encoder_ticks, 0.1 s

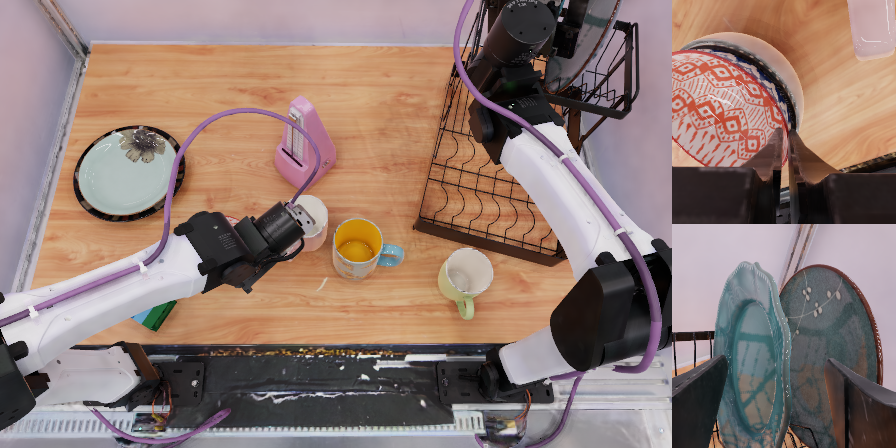R joints 14 94 80 22 48 -22, 488 -326 370, 82 -57 9, -57 -77 28, 69. L joints -53 83 57 -52 -19 -4, 189 137 91, 37 3 -93, -68 -67 -30, 3. Camera -28 -12 819, 37 -2 -93, -1 -100 2
2209,3120,2962,2295,2598,1803,69,1439,2987,2700,1454,1836,2004,3

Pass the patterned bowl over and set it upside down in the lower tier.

2261,3077,2953,2267,2643,1792,70,1445,2977,2797,1350,1848,2002,0
